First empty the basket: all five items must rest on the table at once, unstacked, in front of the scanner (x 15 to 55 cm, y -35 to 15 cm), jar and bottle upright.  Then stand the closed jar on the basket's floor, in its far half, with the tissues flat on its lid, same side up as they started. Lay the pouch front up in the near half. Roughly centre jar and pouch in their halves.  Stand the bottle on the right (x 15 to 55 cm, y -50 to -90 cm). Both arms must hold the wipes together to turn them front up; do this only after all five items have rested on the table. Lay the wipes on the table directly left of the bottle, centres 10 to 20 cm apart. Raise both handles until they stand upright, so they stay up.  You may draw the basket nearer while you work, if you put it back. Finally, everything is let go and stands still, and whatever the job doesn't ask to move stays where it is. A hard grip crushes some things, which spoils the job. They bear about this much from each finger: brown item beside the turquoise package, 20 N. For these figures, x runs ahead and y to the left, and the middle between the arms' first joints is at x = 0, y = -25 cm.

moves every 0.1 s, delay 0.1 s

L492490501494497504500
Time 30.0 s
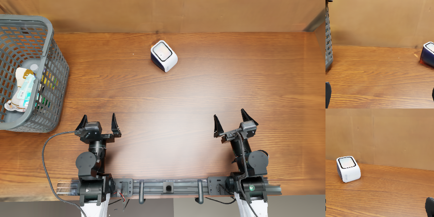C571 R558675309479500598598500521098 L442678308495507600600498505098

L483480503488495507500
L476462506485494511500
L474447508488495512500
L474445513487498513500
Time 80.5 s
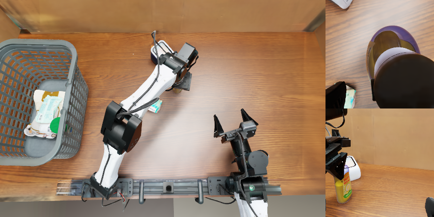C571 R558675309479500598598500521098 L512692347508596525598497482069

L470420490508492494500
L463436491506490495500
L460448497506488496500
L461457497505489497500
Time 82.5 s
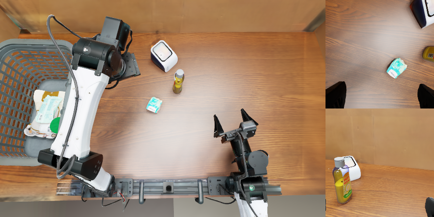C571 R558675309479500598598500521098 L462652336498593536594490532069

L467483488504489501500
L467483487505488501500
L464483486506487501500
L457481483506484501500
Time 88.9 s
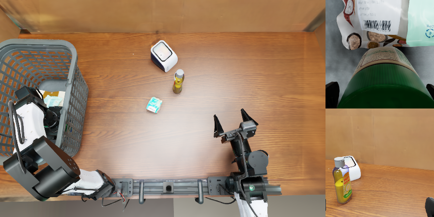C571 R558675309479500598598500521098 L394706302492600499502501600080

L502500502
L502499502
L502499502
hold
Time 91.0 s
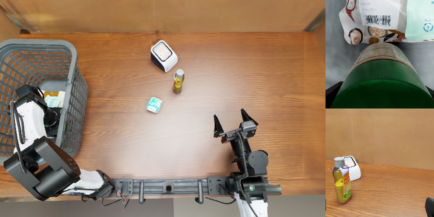C571 R558675309479500598598500521098 L395704303492600498503502600068

L499497501
L500497501
L500497501
L500497501
L500498501
hold
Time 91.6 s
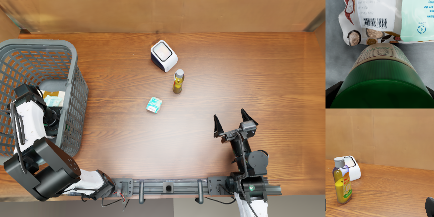C571 R558675309479500598598500521098 L395703303491600499502501600068

hold
hold
L500490500
L500481500
L499461503502501501500
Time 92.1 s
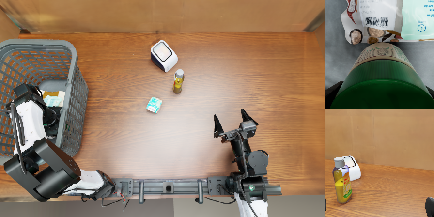C571 R558675309479500598598500521098 L395700303492600498503502600068

L498446505503501502500
L498437512508503506500
L498436518512506509500
L501438522514509510500
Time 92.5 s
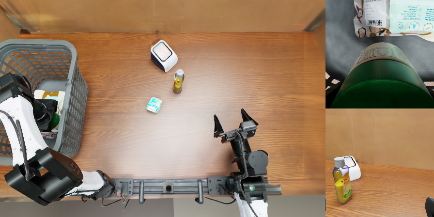C571 R558675309479500598598500521098 L394680306487599505504495600068

L503440523515511511500
L506444525515513512500
L509446524514514512500
L512448524513515512500
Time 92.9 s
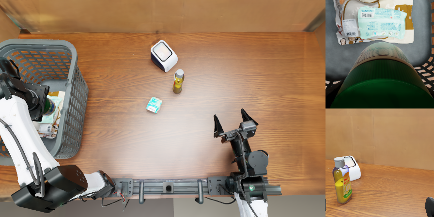C571 R558675309479500598598500521098 L396659313475593525517479596068

L513449524513516513500
L517452524513517512500
L519453525512518513500
L526458528511520511500
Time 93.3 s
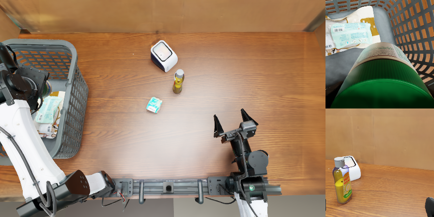C571 R558675309479500598598500521098 L402641321470584544536467587068

L531463529510522510500
L534475528506522508500
L536484527504522506500
L531493524501519504500
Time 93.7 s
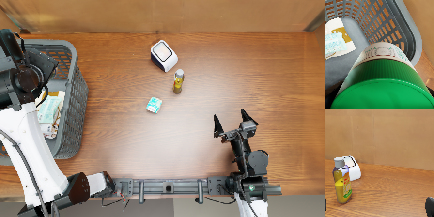C571 R558675309479500598598500521098 L414630328473576559557463574068

L531503524498519502500
L534510527496520501500
L533514526495519500500
L532521525492518500500
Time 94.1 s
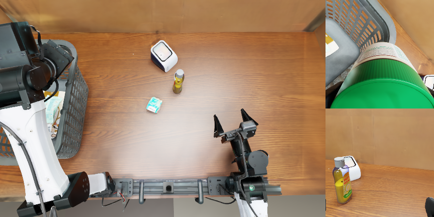C571 R558675309479500598598500521098 L423628333481575563568464563068

L532525525490518500500
L530527524490517501500
L528533524489516501500
L527537522488515501500
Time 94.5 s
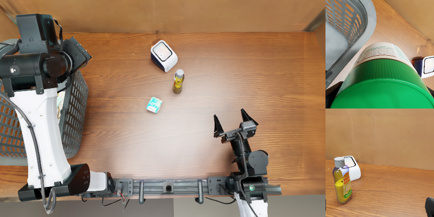C571 R558675309479500598598500521098 L434635339492581558579470553068

L525539521487515501500
L523544521486514501500
L521546520485514501500
L522547520485513502500
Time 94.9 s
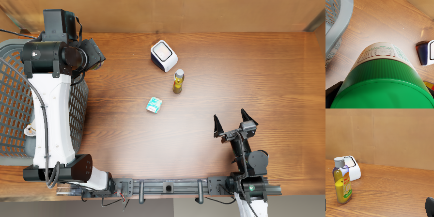C571 R558675309479500598598500521098 L442645344497588548586478546068

L516536515489510501500
L515535514490510501500
L514538513489510501500
L517547516486511502500
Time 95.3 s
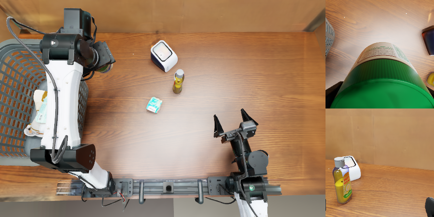C571 R558675309479500598598500521098 L446654347499592539590484541068

L514541513488509501500
L513541512489509501500
L513540512490509502500
L516549513488510502500
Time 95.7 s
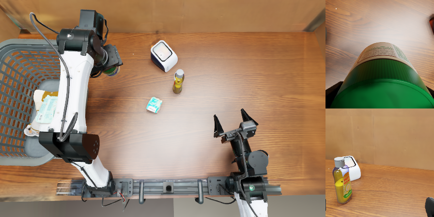C571 R558675309479500598598500521098 L450665350500596529593490535068

L513543512489508502500
L511543511490508501500
L511545511491508502500
L513550512490509502500
